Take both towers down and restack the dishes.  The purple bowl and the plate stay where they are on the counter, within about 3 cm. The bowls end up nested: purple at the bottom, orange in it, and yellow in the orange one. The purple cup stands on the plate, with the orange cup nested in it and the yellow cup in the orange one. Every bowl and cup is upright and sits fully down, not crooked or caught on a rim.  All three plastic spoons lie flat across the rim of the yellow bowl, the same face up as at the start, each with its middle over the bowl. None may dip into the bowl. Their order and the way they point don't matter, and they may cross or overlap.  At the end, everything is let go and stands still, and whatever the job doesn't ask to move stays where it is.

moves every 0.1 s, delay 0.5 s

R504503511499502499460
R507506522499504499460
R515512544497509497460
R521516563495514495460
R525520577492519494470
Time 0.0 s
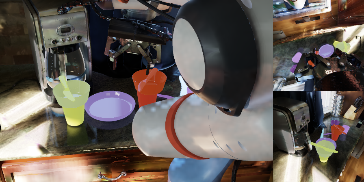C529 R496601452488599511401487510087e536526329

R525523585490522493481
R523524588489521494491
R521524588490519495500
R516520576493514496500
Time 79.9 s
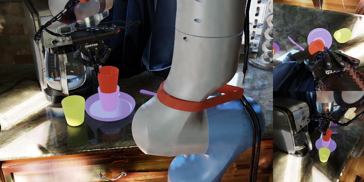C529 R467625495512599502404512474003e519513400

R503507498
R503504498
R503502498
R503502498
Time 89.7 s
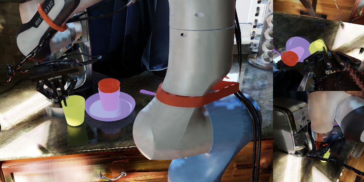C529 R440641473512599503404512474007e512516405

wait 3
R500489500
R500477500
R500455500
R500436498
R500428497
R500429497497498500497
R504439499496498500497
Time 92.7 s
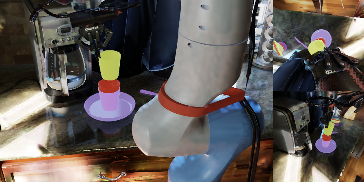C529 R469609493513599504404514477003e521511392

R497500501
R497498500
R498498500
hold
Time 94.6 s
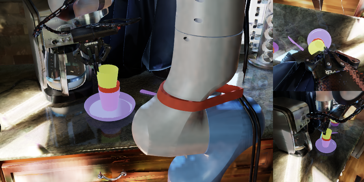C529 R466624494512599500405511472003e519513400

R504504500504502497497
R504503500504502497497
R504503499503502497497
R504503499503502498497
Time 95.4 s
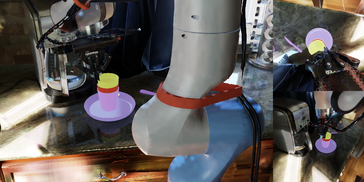C529 R467631495512599500405512472003e518515404

R502498498
R502498499
R502498499
R501498500
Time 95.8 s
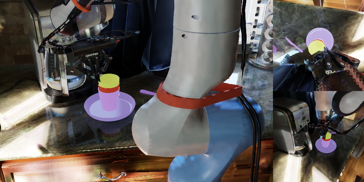C529 R467632495514599502405514474003e518515404

hold
hold
hold
hold
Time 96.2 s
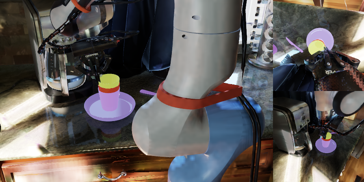C529 R467632494515599502405515474003e518514403

hold
R500501500499500500531
R500501500499500500531
R500501500499500500529
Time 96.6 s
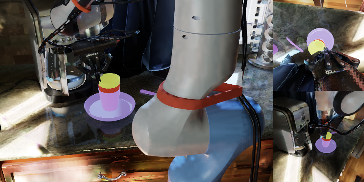C529 R468631494515599503405515474003e518514403

R499501500499499500519
R499500500499499500510
hold
hold
hold
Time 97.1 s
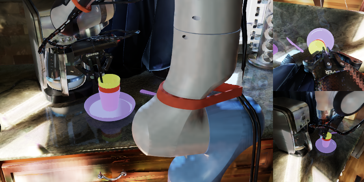C529 R468631494515599503405515474019e518514403

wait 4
R499488500
R499475500
R505467503500498501500
R511462505500496502500
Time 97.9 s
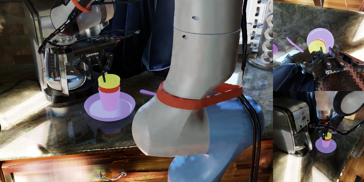C529 R468631494515599503405515474034e518514403

R527468511500492502500
R540475516500489502500
R556488523499483503500
R566498527499478504500
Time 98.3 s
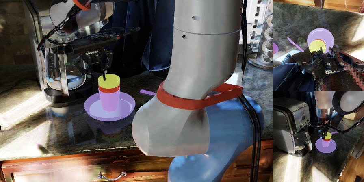C529 R468629495515599502405515473034e519514402

R571506529498473505500
R572510530499469506500
R567512530499469506500
R562514530499469506500
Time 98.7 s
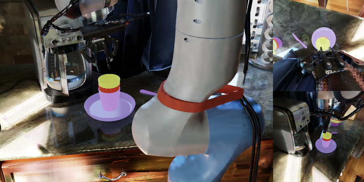C529 R474620499513599503408513464034e521513399

R553519529499472506500
R546522529500475505500
R536528527500479504500
R529533525500481504500
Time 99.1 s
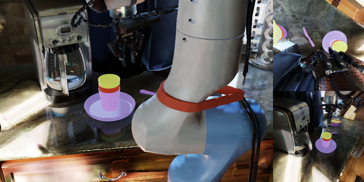C529 R497620508509600502421508439034e524513400

R518541520500484503500
R511548517500485503500
R504548514501489503500
R501546511501493502500
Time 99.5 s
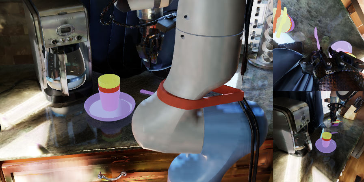C529 R515624514504600500441502419034e528514404

R500531509502496502500
R501516508503498501500
R502505508503499501500
R502499507503500500500
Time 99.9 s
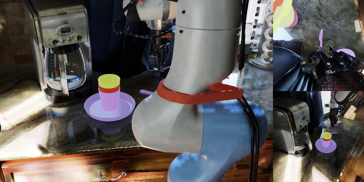C529 R522636518502600498456499410034e530517412

R502498507503500500500
R502499506503501500500
R503500505
R502501502
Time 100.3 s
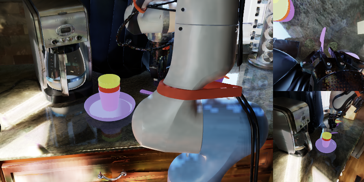C529 R521646519501600497461497408034e530520418

hold
hold
R499502498
R499502498
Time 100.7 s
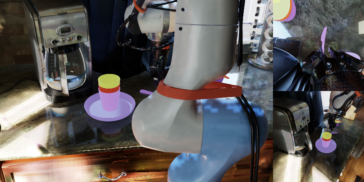C529 R521645520500600498461499408034e530520418

R500501498
hold
hold
hold
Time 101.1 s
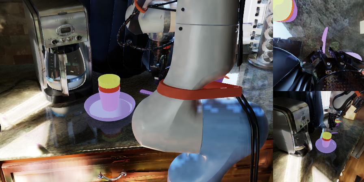C529 R522645521500600500461500408034e530520418

hold
R501507500
R501514500500499500500
R501522500
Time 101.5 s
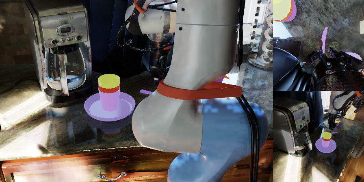C529 R522646520500600500461500408034e531520418

R501527500
R501526501500498500500
R501522501
R501517502
R501514502
R501513502
R501513502
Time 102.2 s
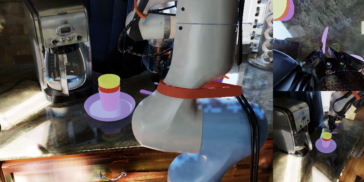C529 R522651520500600500462500408034e531521420

R501510501
R501506501
R502503501
R502501502
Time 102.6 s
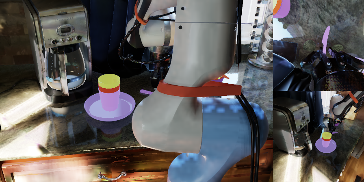C529 R522656520500600500462500407034e531523423

R502501502
R502501502
R502501502
R502501502
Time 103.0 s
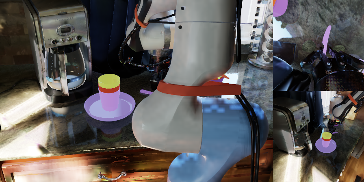C529 R522659520500600500463500407034e531524424

R501501502
hold
hold
hold
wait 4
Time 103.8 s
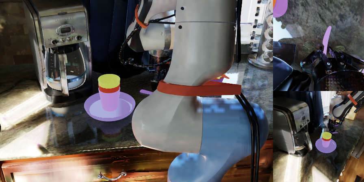C529 R522659520500600500463500407034e531524425

hold
hold
R500500499499500500466
R501500499499500500466
R501500499499500500468
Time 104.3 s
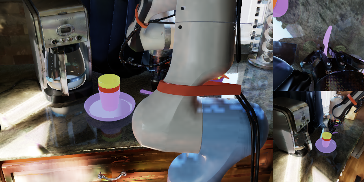C529 R522659520500600500463500407034e531524425

R500500498499500500479
R500500498499500500483
R500500498499500500483
R500500498499500500483
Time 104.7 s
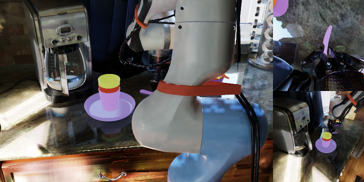C529 R522659521500600500463500407026e531525425

hold
hold
hold
hold
R500487499
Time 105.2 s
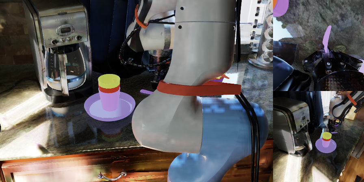C529 R522659521500600500463500407017e531525425

R500475499
R502460501
R503448501
R511446503501498501490
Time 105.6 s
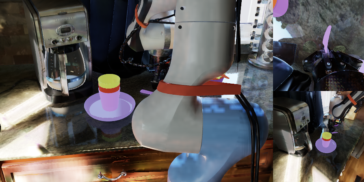C529 R522659520501600499463500407017e531525425

R519449505501497502490
R532459510501496502490
R542467515501495502490
R555476522501493502490
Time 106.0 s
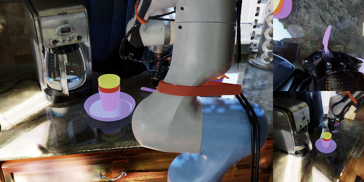C529 R523655521501600498463499407017e531523423

R563481527501491503490
R570485533500490503490
R574489539500490503490
R573491542500490503490
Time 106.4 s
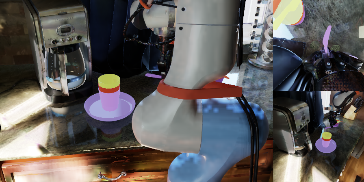C529 R529641524502600499467500406017e532520419

R571493543501491504490
R556495538501494504490
R543496532501496504490
R522498523501498503490
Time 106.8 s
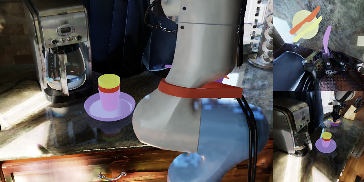C529 R550634530503600499476500403017e537522420

R507499517501499503490
R499499511501500503490
R497498507501500503490
R496498506501500503490
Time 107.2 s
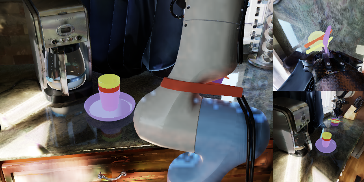C529 R573631539503600499484500401017e544528428

R496498505501500503490
R497499504
R498500502
hold
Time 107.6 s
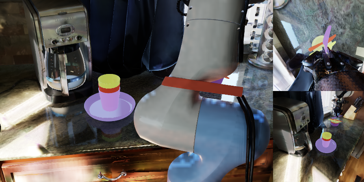C529 R577631543503600499486499401017e546532432

hold
hold
hold
hold
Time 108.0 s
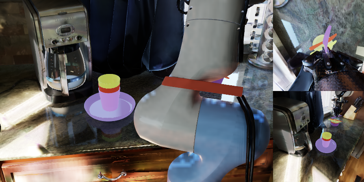C529 R577631544501600499486499401017e546532432

hold
hold
hold
R500506500
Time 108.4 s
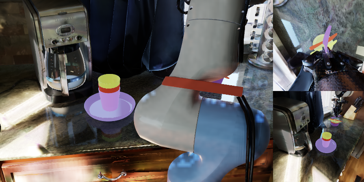C529 R576631544500600499486500401017e547532432

R501512500500499500490
R502518500500498500490
R502522501
R502521502
R502519503
R501516503
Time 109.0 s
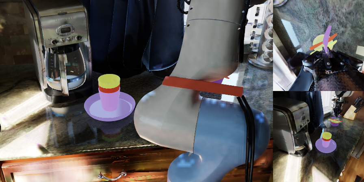C529 R576631544500600499486499401017e547533432

R501514503503499499490
R501510502503499499490
R501506501
R501504500
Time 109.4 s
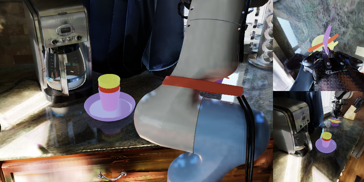C529 R577636543499600498487497401017e548534434

R501502500
R500502500
R500502500
R500502498
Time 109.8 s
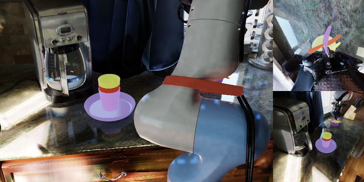C529 R577640544499600498488498401017e548536435

R500501497
R500499497
R500497497
R500496497
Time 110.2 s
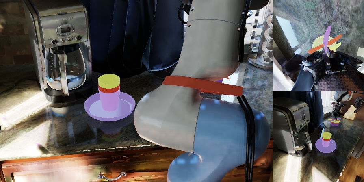C529 R577640545499600499488499401017e548536435

R500496498
R501498498
hold
hold
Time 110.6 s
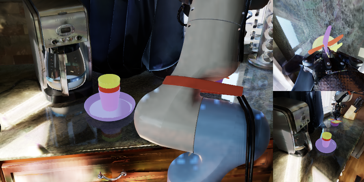C529 R577642545500600500488500401017e548536435

hold
hold
hold
hold
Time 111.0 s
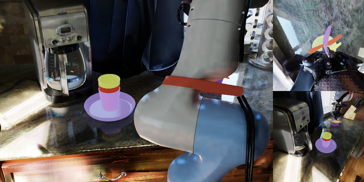C529 R577640544500600500488500401017e548535434

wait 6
R500500501500500500540
R500500502500500500540
R500500502500500500540
R500500502500500500540
R500500502500500500540
R500500502500500500540
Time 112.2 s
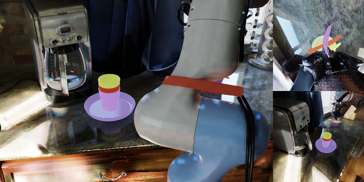C529 R577641544500600500488500401017e548535434

R500500502500500500532
R500500502500500500522
R500501501500500500512
hold
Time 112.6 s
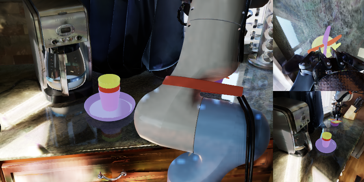C529 R577641544500600500488500401051e548535434

hold
hold
hold
hold
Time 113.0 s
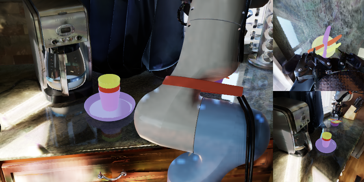C529 R577640544500600500488500401086e548535434

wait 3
R500486500
R500473500
R500450499
R499430495
R498429493
R497436491
